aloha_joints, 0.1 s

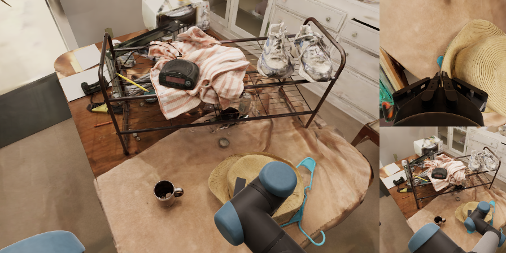R joints -200 -85 124 -131 -88 -125, 470 -20 119, 4 1 -100, 96 27 5, 5. Camera 150 8 872, 54 33 -77, 52 -85 0
[-3.489, -1.490, 2.165, -2.281, -1.542, -2.187, 0.06]

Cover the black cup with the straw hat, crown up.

[-3.489, -1.563, 2.096, -2.147, -1.542, -2.187, 0.00]
